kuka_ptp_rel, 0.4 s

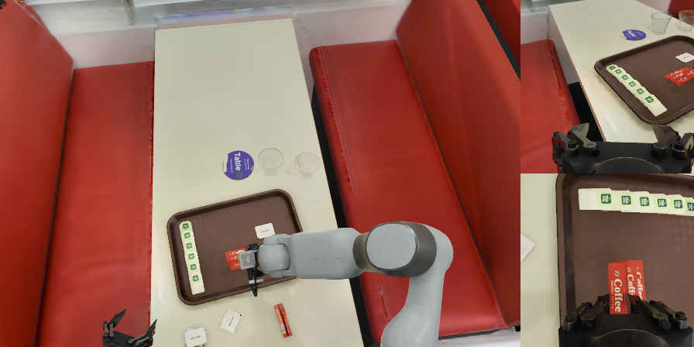R joints 49 81 -112 98 74 -22 -8, 472 65 52, 22 30 -93, 93 23 29, 24. L joints 117 -70 -71 -136 -23 32 31, 293 337 125, 79 -20 -59, -25 -97 -1, 89. Camera 61 -6 1308, 50 3 -87, 4 -100 -1

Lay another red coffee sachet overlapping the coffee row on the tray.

R: PTP_REL {A1 -3.79, A2 -1.46, A3 2.30, A4 -0.92, A5 -4.58, A6 -1.83, A7 0.25}
R: GRIP(0.0)
